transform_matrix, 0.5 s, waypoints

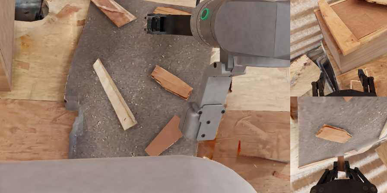R 581 -47 34, 57 39 -72, -21 92 33, 15. L 470 433 185, 75 -32 -58, -38 -92 1, 72. Camera -11 -6 842, 51 -2 -86, -3 -100 0
right matrix: -0.796 -0.213 0.566 0.581 0.034 0.918 0.394 -0.047 -0.604 0.333 -0.724 0.034; gripper: 0.015
left matrix: 0.543 -0.380 0.749 0.470 -0.211 -0.925 -0.316 0.433 0.813 0.014 -0.582 0.185; gripper: 0.072

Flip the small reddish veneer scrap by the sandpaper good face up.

right matrix: -0.633 -0.566 0.528 0.572 -0.388 0.823 0.415 -0.055 -0.669 0.058 -0.741 0.028; gripper: 0.011
